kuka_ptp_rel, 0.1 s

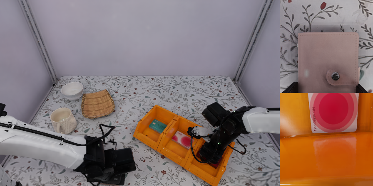R joints 31 86 43 -37 -5 -20, 218 -251 28, 11 15 -98, 78 -63 -1, 68. L joints -75 99 56 -42 -19 -72, 128 125 29, 35 1 -94, -6 -100 -3, 74. Camera -165 -3 668, 76 3 -65, 3 -100 -2

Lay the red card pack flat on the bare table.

R: PTP_REL {A1 -0.02, A2 -0.09, A3 -0.03, A4 -0.02, A5 0.00, A6 -0.02}
R: GRIP(68.2)
L: PTP_REL {A1 0.05, A2 0.37, A3 -0.46, A4 0.69, A5 0.12, A6 0.44}
L: GRIP(64.0)
